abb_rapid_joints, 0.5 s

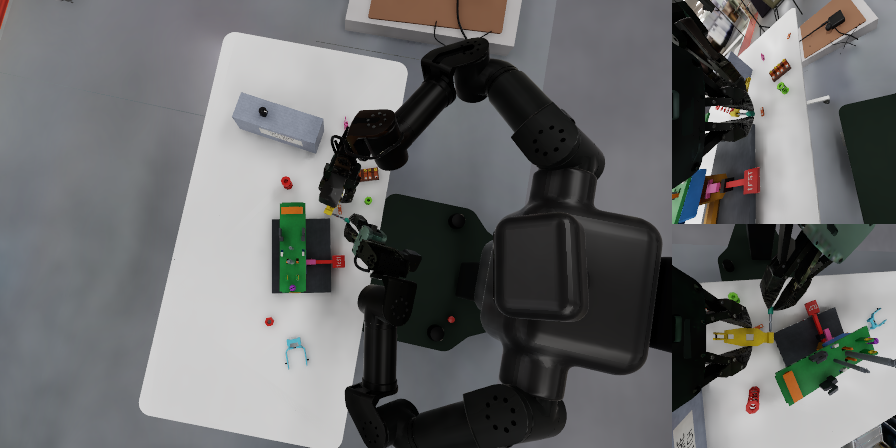R joints -44 -49 58 -121 -4 67 57, 406 -138 70, 8 33 -94, 98 -18 2, 37. L joints -42 34 -77 -120 -75 -12 -65, 350 -76 69, 42 -40 -81, 19 92 -35, 12. Camera 368 57 1193, 2 -11 -99, -98 -22 1
T_ROB_R: MoveAbsJ [-43.6,-49.3,57.9,-120.9,-4.4,66.9,56.8], vmax, fine, tool0;
T_ROB_R: g_MoveTo 37.3;
T_ROB_L: MoveAbsJ [-42.0,34.1,-77.2,-120.1,-74.6,-12.1,-64.9], vmax, fine, tool0;
T_ROB_L: g_MoveTo 11.8;

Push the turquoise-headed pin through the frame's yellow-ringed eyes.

T_ROB_R: MoveAbsJ [-43.8,-49.3,57.9,-121.2,-4.4,67.0,57.0], vmax, fine, tool0;
T_ROB_R: g_MoveTo 0.0;
T_ROB_L: MoveAbsJ [-41.1,35.2,-77.4,-122.2,-75.2,-11.4,-65.7], vmax, fine, tool0;
T_ROB_L: g_MoveTo 0.0;
